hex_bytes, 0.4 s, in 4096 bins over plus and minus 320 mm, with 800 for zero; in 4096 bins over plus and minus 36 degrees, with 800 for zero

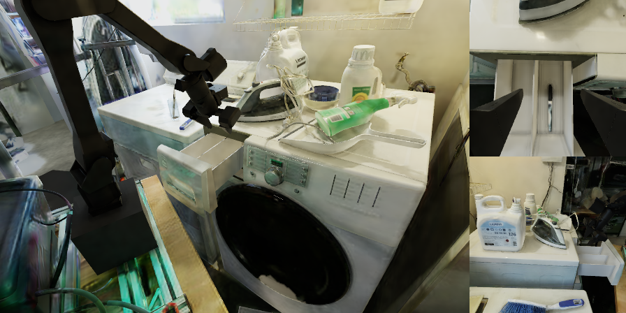R -73 321 648, 25 91 34, 81 -1 -58, 76. Camera 358, -4 55 83, 100 7 0

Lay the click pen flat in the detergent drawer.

A005F98A2926AFE6F51C8
